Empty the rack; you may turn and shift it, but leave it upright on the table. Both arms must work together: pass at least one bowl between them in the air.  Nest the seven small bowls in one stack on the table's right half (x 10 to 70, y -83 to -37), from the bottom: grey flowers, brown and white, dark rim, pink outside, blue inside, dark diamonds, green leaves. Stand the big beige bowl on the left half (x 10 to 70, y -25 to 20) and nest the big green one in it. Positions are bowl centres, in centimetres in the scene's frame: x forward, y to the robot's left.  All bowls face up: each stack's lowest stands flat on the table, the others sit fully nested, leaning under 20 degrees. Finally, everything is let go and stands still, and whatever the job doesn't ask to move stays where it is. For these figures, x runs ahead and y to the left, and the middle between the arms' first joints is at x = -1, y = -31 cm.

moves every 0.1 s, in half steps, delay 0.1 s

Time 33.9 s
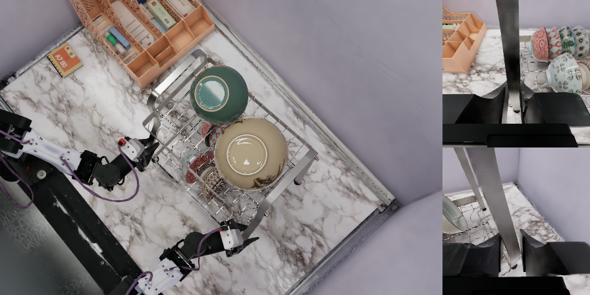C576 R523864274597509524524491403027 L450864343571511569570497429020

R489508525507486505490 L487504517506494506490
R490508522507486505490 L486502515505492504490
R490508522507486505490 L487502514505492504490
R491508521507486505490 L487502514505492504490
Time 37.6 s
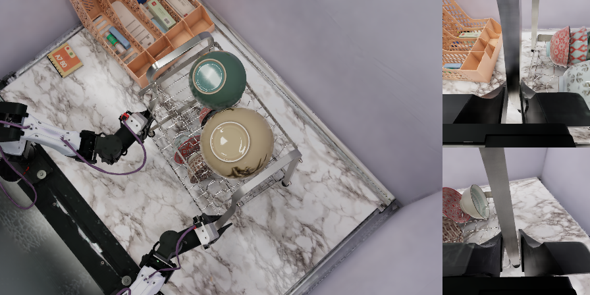C576 R503864284590510542543500410023 L447864365564513576576509435021

R487498478490514494490 L542494508488514484490
R487496478488514495490 L543494507487514482490
R487498478487514494490 L546494508486514480490
R488496479487514494490 L551492508485514479490
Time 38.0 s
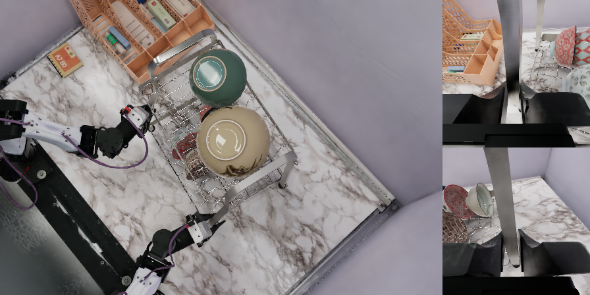C576 R498864285589511545545501411021 L447864369563513576575512435021

R488496479489516493490 L552492507485516479490
R490496478489516493490 L555492507484514477490
R488496479489514493490 L558492508484514477490
R489496481489514493490 L561492509483514475490
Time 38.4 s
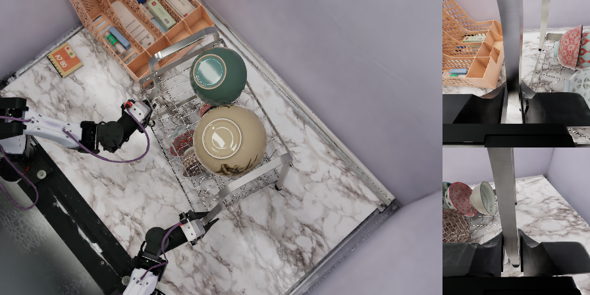C576 R494864287588511545546501411020 L447864374563514576575514436022

R489496481489514493490 L563492509484516472490
R489496481489514493490 L565492508482516473490
R490494483489514493490 L567490507481516472490
R488494484488514491490 L568490509480516470490
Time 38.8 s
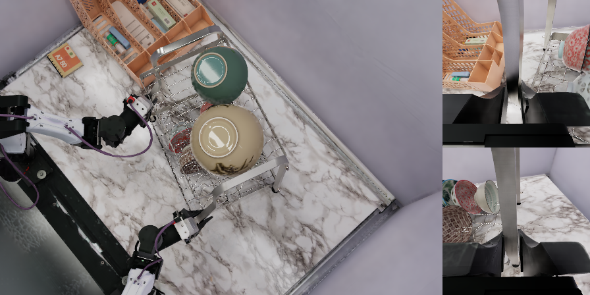C576 R489864288588511546547501412020 L448864378562514577575516436022

R487494486486512492490 L571490510482516469490
R488494488485512490490 L571490510481516467490
R490494490484512488490 L572488509480516465490
R490492490482512489490 L574488508478516466490
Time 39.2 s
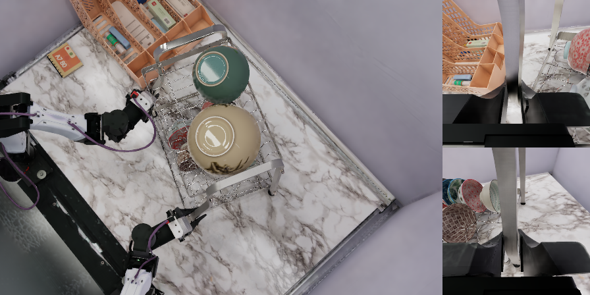C576 R485865290587510547547504412020 L450864382562515577575518436022

R489492493481512488490 L575488510477516465490
R487494494480510489490 L577488509477516465490
R490492494479510487490 L577488509478518462490
R500500500500500500490 L500500500500500500490
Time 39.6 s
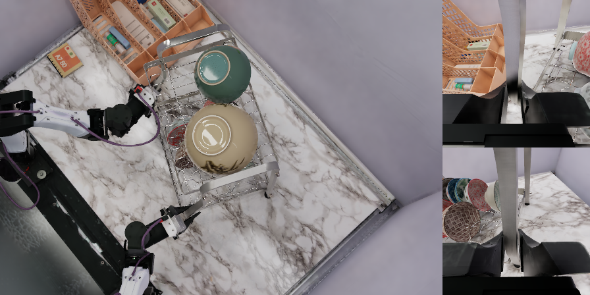C576 R481864292587510548547506412021 L451864385561516578575521437022

R500500500 L500500500500500500490
R503500498
R505500497
R505500497
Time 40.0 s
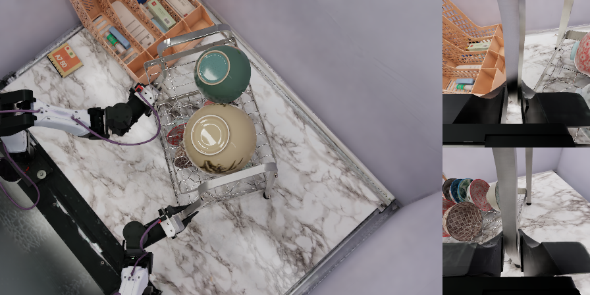C576 R480864292587510548548508413021 L451864386561516578575521437021

R505500497496502498540 L501498497499500498529
R505500497496502498540 L501498497499500498529
R507498496493502495533 L504498495497500495524
R515492489488508491500 L522488482494508485500
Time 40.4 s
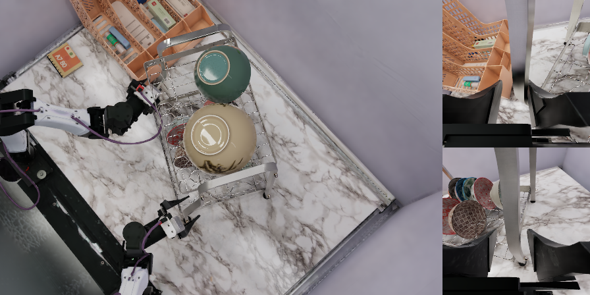C576 R478866293585511552550513415058 L448866388557518580575528440049

R492488475487510489500 L523488480493512483500
R469488463488510491500 L522488478493516481500
R458476452490508490500 L523490475492524479500
R467472438490512490500 L523488475492530479500
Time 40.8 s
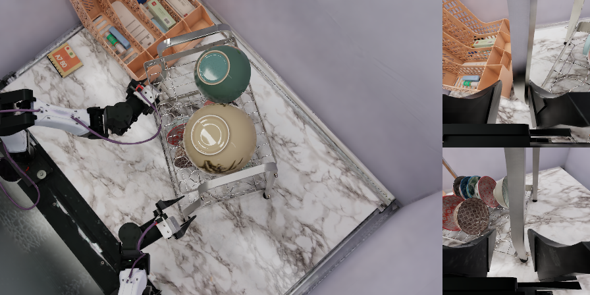C576 R474864293584510554553513416059 L448867388558518580575526440050

R502464425486518487500 L524484474492536479500
R523458417482518485500 L526480473494538478500
R533468430478518485500 L524478474495532480500
R548474431473516486500 L524476474496530481500
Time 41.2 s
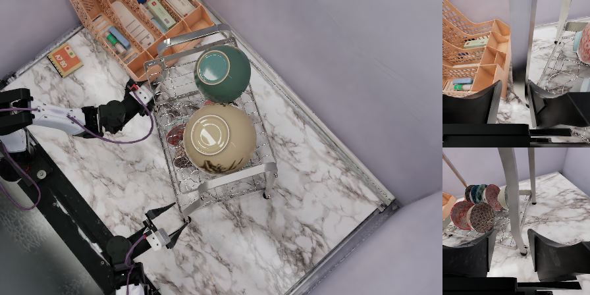C576 R470857287584506554553517417059 L448868387565518574571521432050

R562482432466518485500 L525474476496528481500
R563480438467514487500 L525474476498526480500
R568486454470510492500 L526472478498524480500
R570506473467504499500 L526470478498524480500
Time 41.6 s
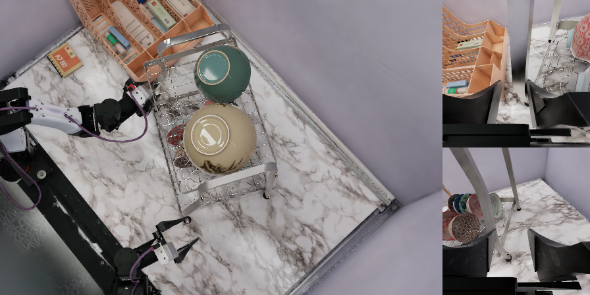C576 R478852276589504545544514411059 L448869386571518568565518427050

R563516482470500501500 L526468478498522480500
R564514500478494506500 L527466479499520482500
R566510515486488508500 L526466480499516482500
R569504523491488508500 L526464480499516482500
